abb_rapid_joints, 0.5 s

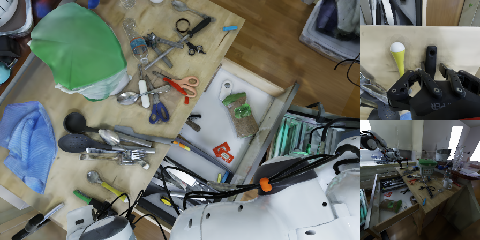R joints 16 45 14 -76 -21 126 52, 703 321 17, 17 -5 -98, 27 96 0, 45. Camera 497 25 754, 3 -12 -99, -97 -26 0
MoveAbsJ [16.2,44.8,13.9,-76.3,-21.4,126.0,52.4], vmax, fine, tool0;
g_MoveTo 45.1;

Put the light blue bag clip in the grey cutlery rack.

MoveAbsJ [14.4,38.7,15.6,-77.0,-19.6,120.7,50.0], vmax, fine, tool0;
g_MoveTo 43.8;
